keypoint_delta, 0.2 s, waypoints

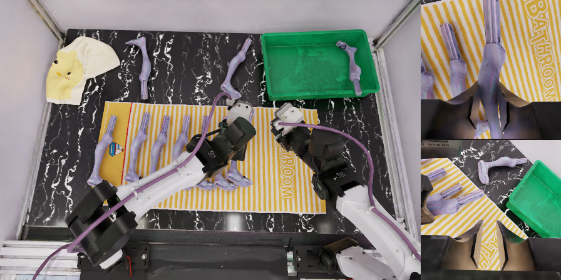R 188 747 292, -49 38 79, 74 -30 60, 22. L 87 822 250, 37 75 55, 92 -21 -34, 26. Camera 911, 1 95 31, 100 -1 0

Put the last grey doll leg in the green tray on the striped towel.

R536492527504523492526523502 L527527485445502534491487511
